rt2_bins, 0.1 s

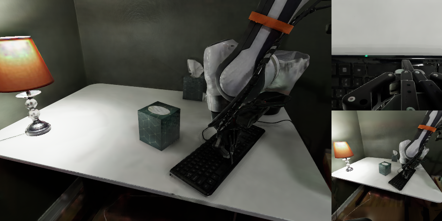R 386 -30 43, -22 5 -98, 23 97 0, 0. Camera 317 500 451, 43 -79 -43, -88 -47 0

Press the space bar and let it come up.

0 128 128 126 128 128 128 254
